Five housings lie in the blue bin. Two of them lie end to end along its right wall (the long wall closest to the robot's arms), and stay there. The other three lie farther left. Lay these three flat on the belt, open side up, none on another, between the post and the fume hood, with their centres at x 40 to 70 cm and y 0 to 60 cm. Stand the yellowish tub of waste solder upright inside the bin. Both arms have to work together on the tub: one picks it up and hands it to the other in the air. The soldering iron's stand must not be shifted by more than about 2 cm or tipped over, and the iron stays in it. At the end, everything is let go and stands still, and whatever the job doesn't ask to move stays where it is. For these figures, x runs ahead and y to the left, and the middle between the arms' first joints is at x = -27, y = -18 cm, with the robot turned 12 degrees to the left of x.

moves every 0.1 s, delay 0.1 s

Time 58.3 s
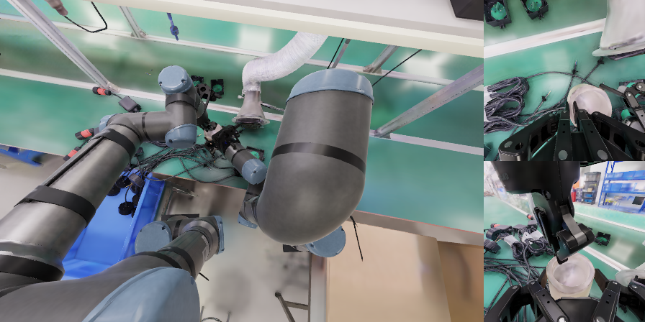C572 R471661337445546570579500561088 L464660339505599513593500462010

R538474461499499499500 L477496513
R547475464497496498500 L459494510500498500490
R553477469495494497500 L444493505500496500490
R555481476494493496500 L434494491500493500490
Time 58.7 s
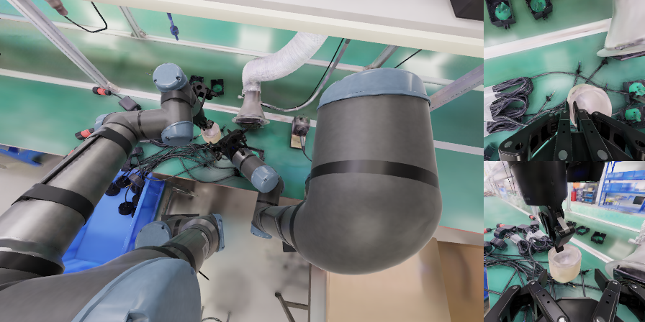C572 R479655329445547569578500562088 L459660341505599513593500463010

R554484480494492495500 L430494478500491500490
R548487485495493495500 L427496467500490500490
R540490488495494495500 L427496461500489500490
R528494491497496497500 L425497457500489500490
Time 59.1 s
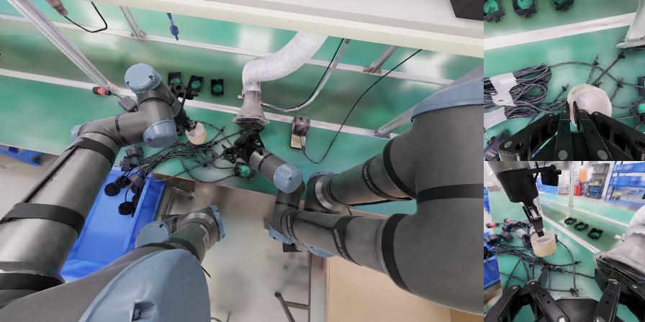C572 R492651324443552564574500567088 L443658337504599513595500469010

R518496494498497498500 L425497455500489500490
R510499497 L423497453500489500490
R505500498 L422497452500488500490
R502500499 L420497451500488500490
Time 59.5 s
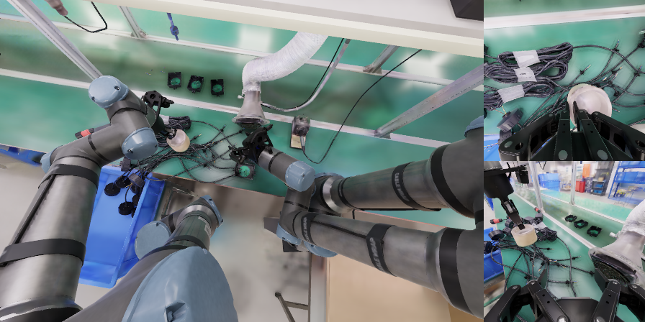C572 R497649323442554561572500569088 L424657327503599513598500478010

L419497450500488500490
L417497449500487500490
L415497448500487500490
L414497446500487500490
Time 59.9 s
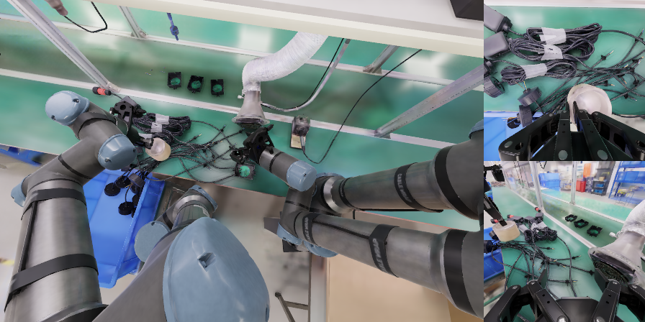C572 R498649323442554561572500569088 L405657315501599514599500488010

L413498444500487500490
L414500440500487500490
L414502436500486500490
L416506431500486500490
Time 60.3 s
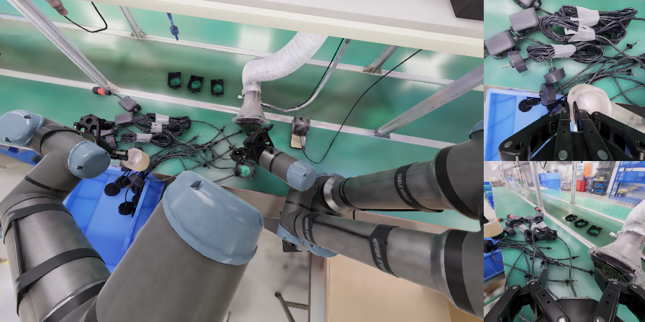C572 R498649323442554560572500569088 L384656302500599514600500499010

L418509426500486500490
L423514420500487500490
L426517416500487500490
L432522411500488500490
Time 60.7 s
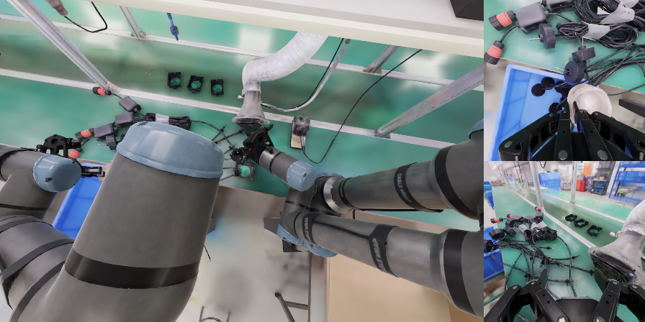C572 R498650323442555560572500569088 L364659285499599513599500511010

L437525408500488500490
L441529405500488500490
L445532404500488500490
L449541407500489500490
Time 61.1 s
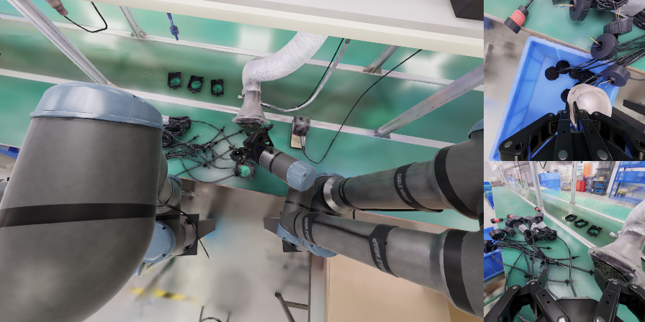C572 R498649323442554561572500569088 L349665263497599513598500521010

L451548411500490500490
L458561421500491500490
L463571430500492500490
L471580445500494500490
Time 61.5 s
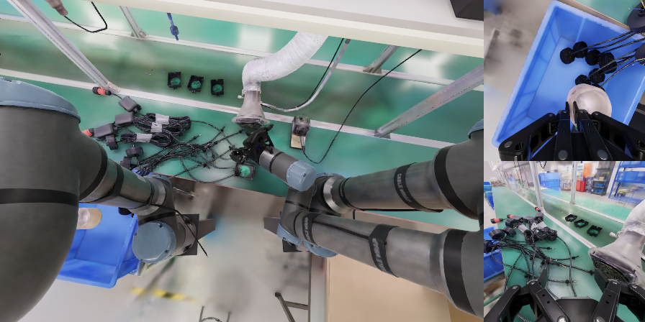C572 R498649323442554561572500569088 L337676242496599513596500529010

L479586458500495500490
L487588473500497500490
L493588483
L497582491
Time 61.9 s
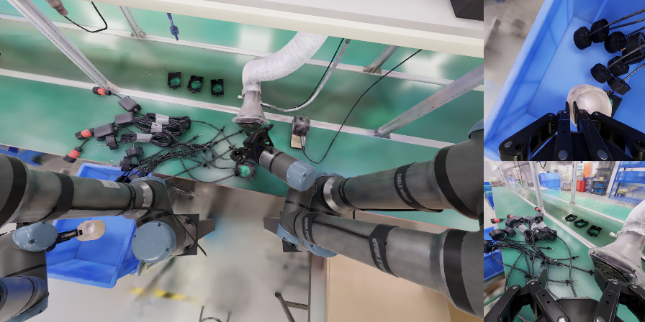C572 R498649323442554561572500569088 L331695231496599513594500533010

L499575495
L500563498
L501552499
L501538500
